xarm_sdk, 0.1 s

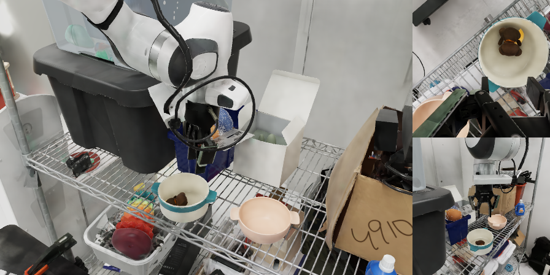R 626 20 155, -7 7 -99, 56 83 2, 50. Camera 84 -394 672, 68 48 -55, 58 -81 0
arm.set_servo_cartesian([625.9, 19.7, 154.8, 178.7, -5.7, 146.1])
arm.set_gripper_position(479)

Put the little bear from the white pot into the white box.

arm.set_servo_cartesian([628.3, 37.6, 112.0, 178.5, -10.2, 138.6])
arm.set_gripper_position(487)
